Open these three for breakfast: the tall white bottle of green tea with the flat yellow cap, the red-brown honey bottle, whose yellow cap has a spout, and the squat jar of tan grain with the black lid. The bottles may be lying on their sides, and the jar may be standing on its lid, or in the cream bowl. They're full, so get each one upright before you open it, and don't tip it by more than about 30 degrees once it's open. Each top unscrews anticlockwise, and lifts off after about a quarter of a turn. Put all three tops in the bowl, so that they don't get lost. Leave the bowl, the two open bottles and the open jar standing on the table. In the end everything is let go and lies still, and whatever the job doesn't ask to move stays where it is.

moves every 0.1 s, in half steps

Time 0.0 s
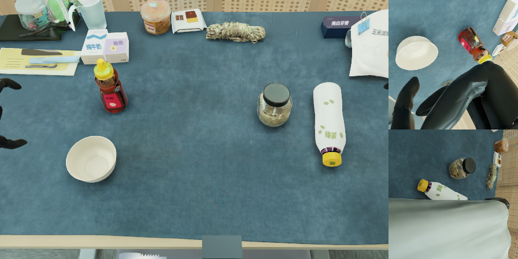C559 R580627329452572550483437576100e617569250 L405631337554572544489454588096e379561260

L522502505502506506493
L545506510502512510493
L591510518507524518500
L619516522509532526500
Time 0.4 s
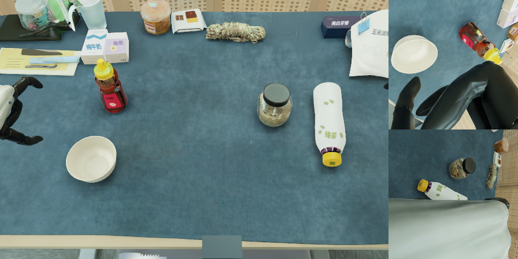C559 R580627329452572550483437576100e617569250 L417632339549577541505450586091e380564264

L639516525507538526500
L637516525507538528500
L639514525509538528500
L639514525509536526500
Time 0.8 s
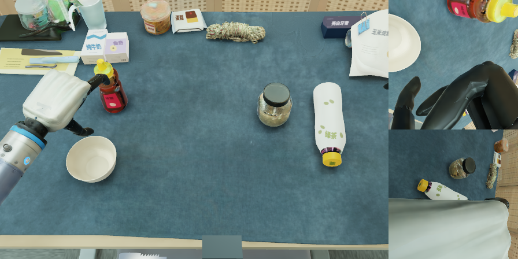C559 R580627329452572550483437576100e617569250 L445636345541584535539449577091e385569276

L639514527507536526500
L637516527507536528500
L637514525509538530500
L635516525507538530500
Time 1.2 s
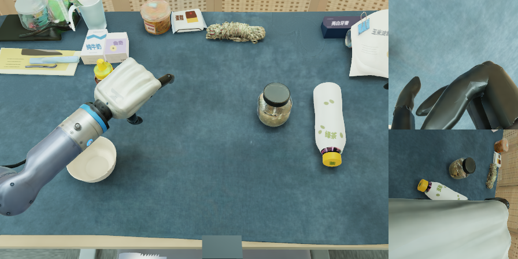C559 R580627329452572550483437576100e617569250 L472639351530590531568457560091e396571292

L635516525507536530500
L635516525509536530500
L637516525509536530500
L635516527509536530500
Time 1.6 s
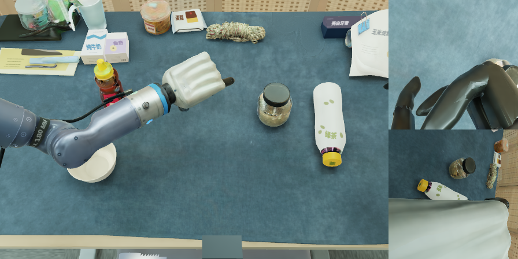C559 R580627329452572550483437576100e617569250 L500642357518593532588471537091e414569306

L635516525509536530500
L633516528510536532500
L633514526510536532500
L631514528512538531500
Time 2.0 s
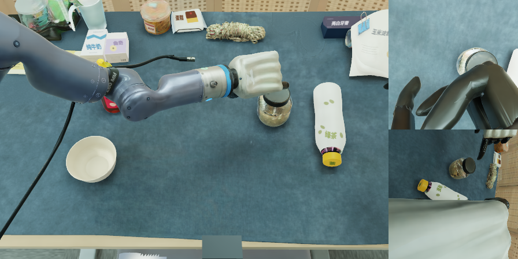C559 R580627329452572550483437576100e617569250 L528646362507594532599489512091e438565314

L599512521511528525500
L563508521515522521500
L528506509506510510500
L510498506506506504500
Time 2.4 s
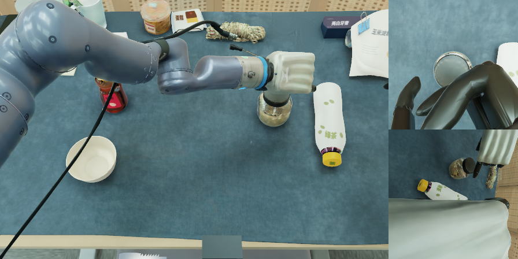C559 R580627329452572550483437576100e617569250 L539647364501593537600500499091e455563313

hold
hold
hold
hold
L500508502
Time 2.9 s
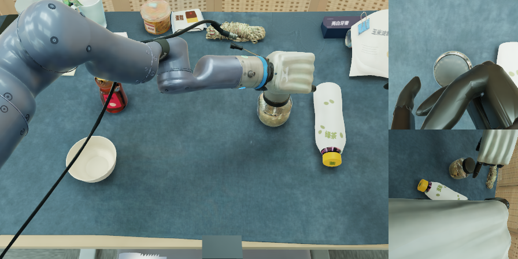C559 R580627329452572550483437576100e617569250 L539647365501593537600500499091e456564313

L500518502
L500534504
L498546506
L498540504
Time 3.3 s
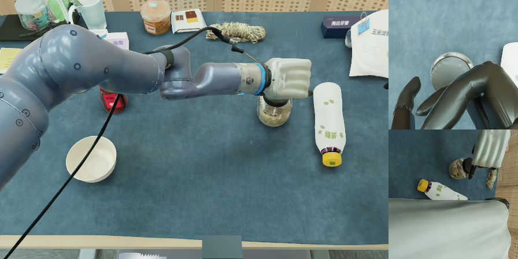C559 R580627329452572550483437576100e617569250 L539654366501593537600500499091e458569311

L500528502
L500514502502500500460
L498506502502500502460
L498502500498498500460
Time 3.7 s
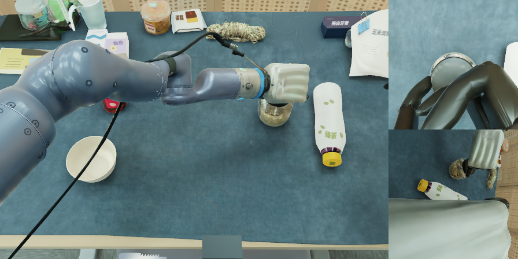C559 R580627329452572550483437576100e617569250 L539656366500592538600500499060e460573309

L498500500498498500460
L498502500500500500460
L500502500500500500460
hold
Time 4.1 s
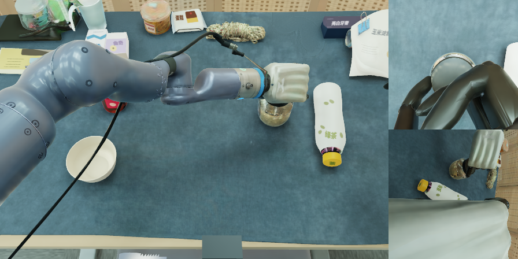C559 R580627329452572550483437576100e617569251 L539656366500593538600500499060e460572309

hold
R486508499494494500500 L498488496
R472516497488488503500 L496474494500502500490
R440534497476474503500 L474472459498522498490
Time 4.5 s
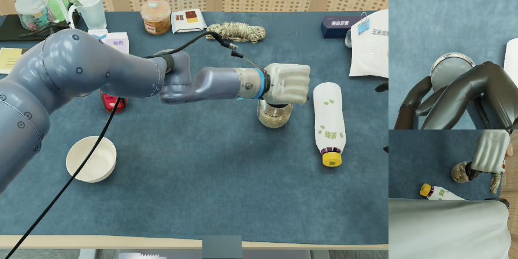C559 R576629329448575542479442578100e617567254 L538654363501593537600501495060e457569311

R418546494466464504500 L453476430500542498490
R406552493462460504500 L440490409500552500490
R406554493460458504500 L439492407500554498490
R406554493460458504500 L439494405500554498490
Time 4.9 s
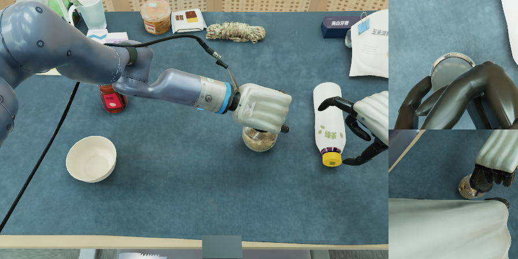C559 R556639328437578504459463583100e614561268 L526653345514593534591501459060e448563314

R410554494462458502500 L439494405500552498490
R408556494462456502500 L441492403500552498490
R406558495464456502500 L441494403500554498490
R406558495464456502500 L441494405500554498490
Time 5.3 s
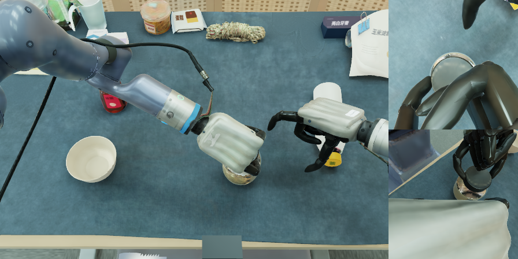C559 R536650327438569463436484575100e602562286 L513653324526593527569501428060e445563314

R406560493464456504500 L441496405498554498490
R408558494468456504500 L459506430498538498490
R407558490468456504500 L476516457498522500490
R430544491478466501500 L491516482500508500490
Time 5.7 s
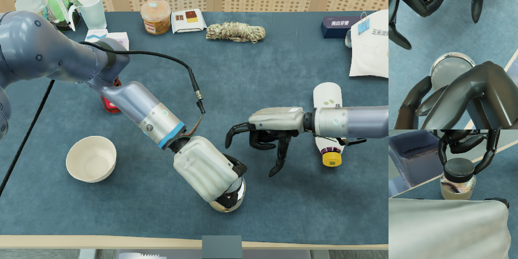C559 R518661326450553431418498557100e581575298 L505655312532593519550501413060e445565314

R451532490490476500500 L500512494
R478516493494488500500 L502504500
R492506494500494500500
hold
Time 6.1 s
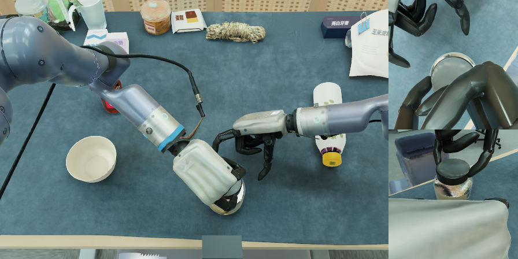C559 R514663325456550425414500551100e573584298 L505656311532593519549501413060e445567313

hold
hold
R498504494
R493508488
R487514477
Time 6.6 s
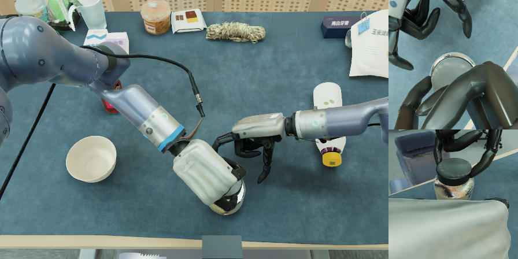C559 R513665323457551425414500550100e574583298 L505656311532593519550501413059e445567313

R481518471
R478522465
R480522465
R485516475
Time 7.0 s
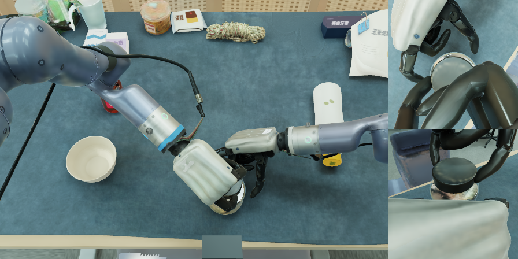C559 R510669316457551425413500550100e574583298 L505656311532593519550501413059e445567313

R487510483
R494504492500502500460
R496502494498500500460
R498500498498500500460
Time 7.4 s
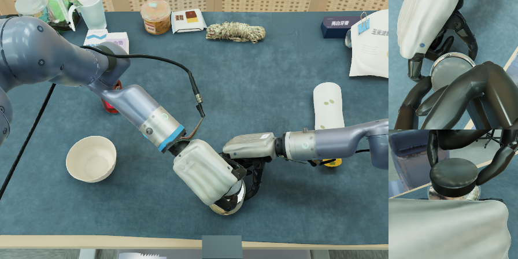C559 R509670315457550425414500550078e574583298 L505656311532593519550501413059e445567313

R498500498500500500460
R498500500500500500460
hold
hold
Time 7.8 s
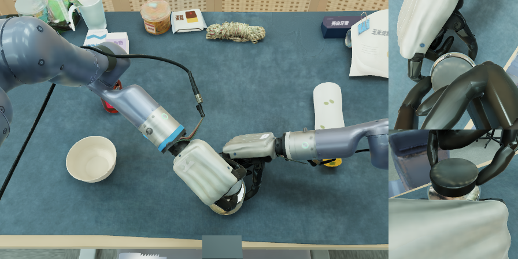C559 R509670315457550425414500550078e575583298 L505656311532593519550501413059e445566314

hold
R500498498500508500490 L500498500500494500490
R500496498500516500490 L500496500500486500490
R502496496498530502490 L500496502498472500490
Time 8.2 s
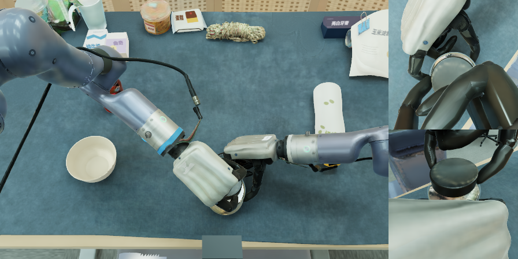C559 R509670315451551430418500557078e578581297 L505656311531593522555501417059e443564314

R504496496498540502490 L502496502498460500490
R504496494496544502490 L502496502498454500490
R502496492496544502490 L500498500498454500490
R502498490494544502490 L498498500498456500490
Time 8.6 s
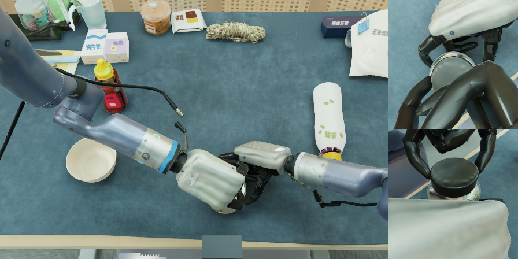C559 R510670314432552448438499579078e591582289 L506656311524592530578501437059e432559314

R500498490494544502490 L498498500498456500490
R499498488494546502490 L498498500496454500490
R499498488494546504490 L498498498496454500490
R497498486494544504490 L500494498496454500490
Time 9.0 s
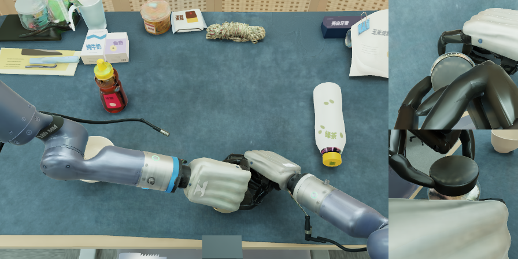C559 R511670313419552472466499594078e599591274 L506655311514592538593501463059e419564309

R495498486496542504490 L496496498494454500490
R493498486496532504490 L496496498492464500490
R496498490496522504490 L496496500492474498490
R498498494498512502490 L498496504496486498490
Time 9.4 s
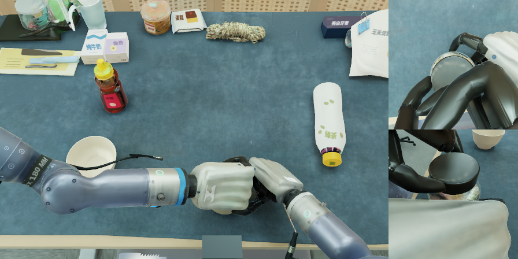C559 R510670312415551488486500599078e597598265 L506654310506593537599500483059e410573303

R498498496 L498498506498494498490
R498498498 L498498506
L498498506
R498496500 L498498506
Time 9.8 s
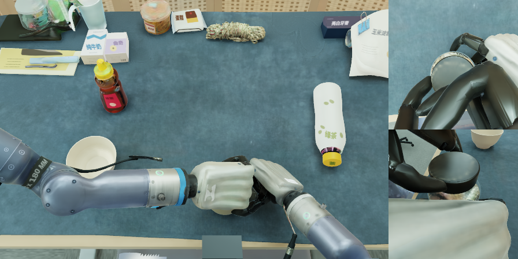C559 R510670312414550489487500599078e597599264 L506654310506593536599500485059e410573303

L498498506
L498498506
L500498506
L500500504
L500500504
L500492504
L498486504
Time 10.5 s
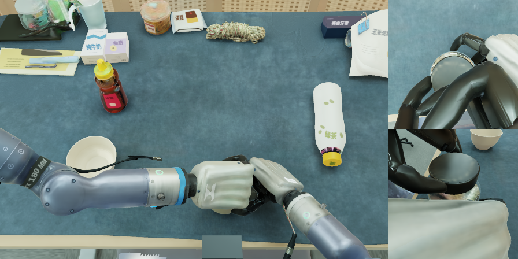C559 R510669312414550489487500599078e597599264 L506654310506593536599500485059e409572303

L498468504
L496456506
L449466518498498500490
L403482529494498500490
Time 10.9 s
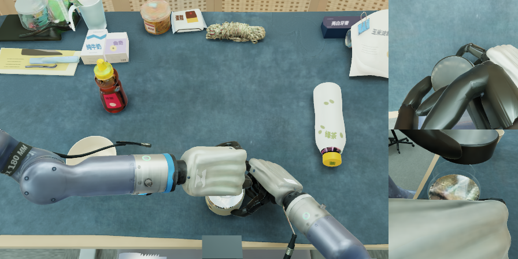C559 R510670311414550488487501599078e597599264 L500646313507594534599497488059e405564302

L387504562488490505490
L398512583482486507490
L398514583480482505490
L391514573478480503490
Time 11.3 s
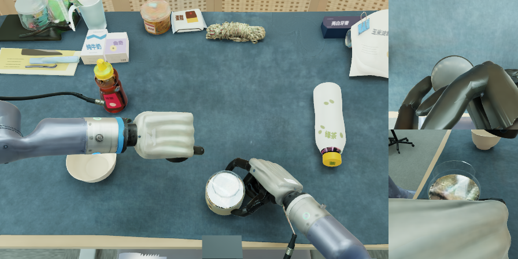C559 R510670311414550488487500599078e597599264 L478648328503598518600497502059e401551301

L383518558478482503490
L380518548480484503490
L375522528484488503490
L373522518488492505490
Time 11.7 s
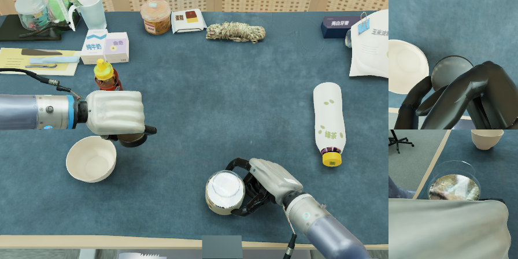C559 R510670311414550488487500599078e597599264 L453651337501600504599498514059e400548300

L375524488490494502490
L380522470
L414520462
L446514469
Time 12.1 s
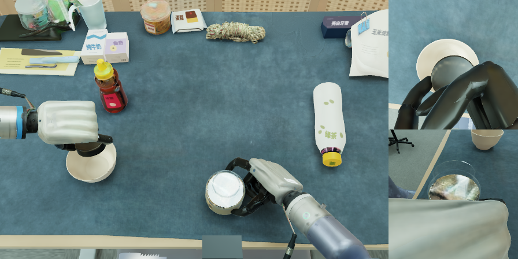C559 R510670311414550489487500599078e597599264 L433654333501600501599499516059e395553295

L479508481
L492508490
L500504496
L500504496
L498504498
L498504498
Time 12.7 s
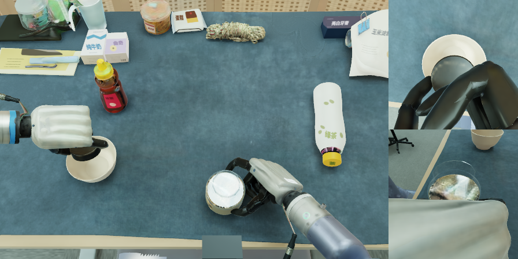C559 R510670311414550489487500599078e597599264 L431655331500600501599499516059e394554294

hold
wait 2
R500504500 L500510498
R500506500 L500520496
R498504498500498500523 L500536496
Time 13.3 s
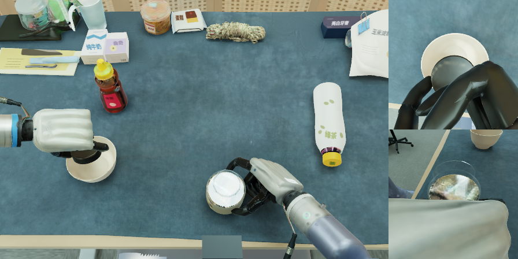C559 R510670312414550489487500599078e597599264 L430658330500600500599500516059e395556294

R498502496500498500523 L500546498
R498502496500498500516 L504536500
R500502496500500500506 L504522502
R500504496 L504510504500498500516
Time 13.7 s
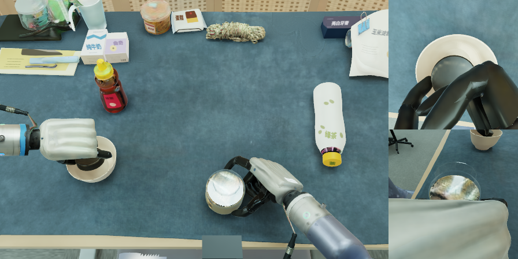C559 R510670312414550489487500599089e597599264 L430665330500600500599500516059e395563294

R500504496 L502504502500498500516
R500502496 L502498502500500500512
L502498504500500498505
L502498504
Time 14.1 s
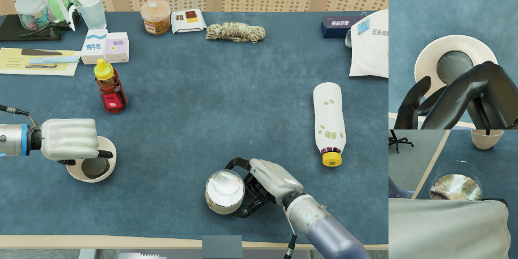C559 R510670311414550489487500599089e597599264 L430665330500600500599500517064e395563294

hold
hold
hold
R514492501 L500478500
R528484503 L500460500
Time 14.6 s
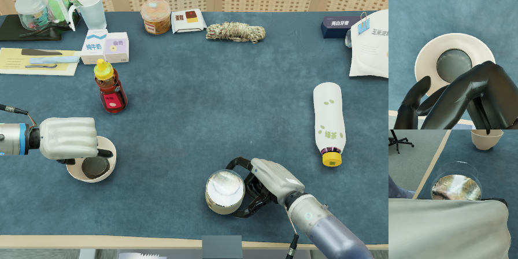C559 R512669312414550489487500599089e599597264 L431662330500600500599500517065e395561294

R559466513502496496500 L498450504
R581452518506492492500 L498452502
R582452538519480477500 L498472500
R570456549528468465500 L498492500
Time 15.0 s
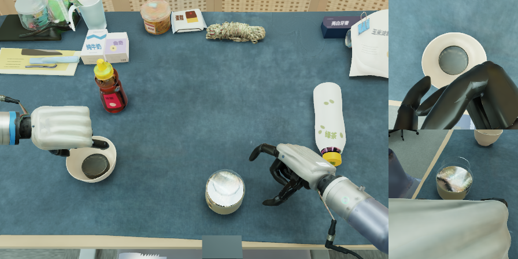C559 R526661316422560485476494597089e607583268 L431655330501600500599499517065e394553294

R561462555532464460500
R557472553534462460500
R557480553534462460500
R559486553532464458500
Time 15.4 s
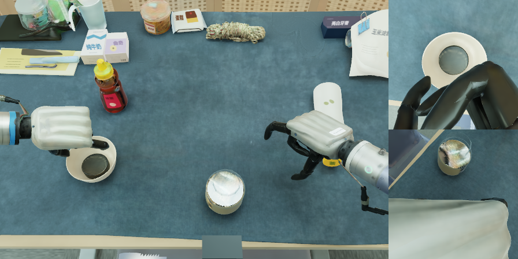C559 R538655327446583484448483584089e609568276 L431655330500600500599500517065e394553294

R557490551532464458500
R557490551532462460500
R557494551532462460500
R557494553534464458500
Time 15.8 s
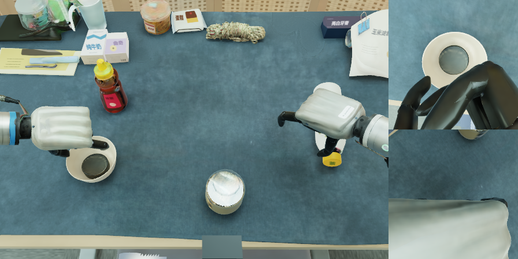C559 R549654337476597495423484562089e607560281 L431655330500600500599500517065e394553294

R555498553532464460500
R555500553532462460500
R555504551532462460500
R550508550532464460500
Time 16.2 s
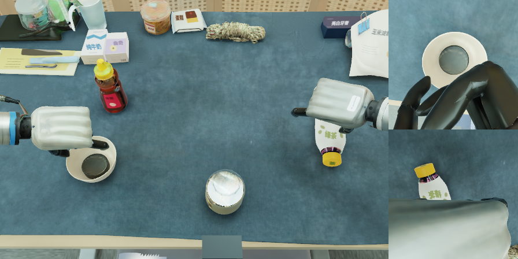C559 R560655348504599515407498537089e603558286 L431655330500600500599500517065e394553294

R550516550532464460500
R550520550530464462500
R538518536523472473500
R523512525515480481500
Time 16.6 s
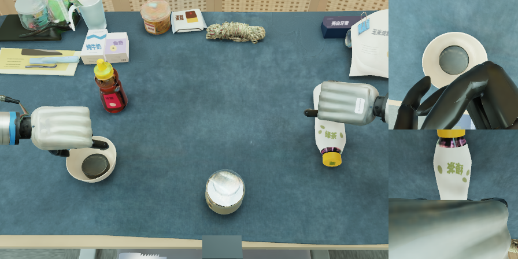C559 R570658356521591536403516516089e600563289 L431655330500600500599500517065e394553294

R509506512508490492500
R500500506
hold
hold
